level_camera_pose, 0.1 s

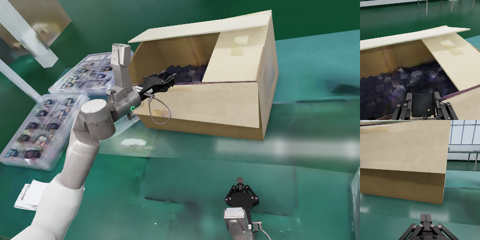R -38 663 302, 9 0 100, 100 0 -9, 0. L -184 431 564, 57 32 76, 80 0 -60, 39. Camera 759, -25 73 64, 95 32 0
R490666326509500600600500491000 L454608391557532576580500440039

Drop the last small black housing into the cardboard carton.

R490666326510500600600500490000 L457607399556533576580500440025
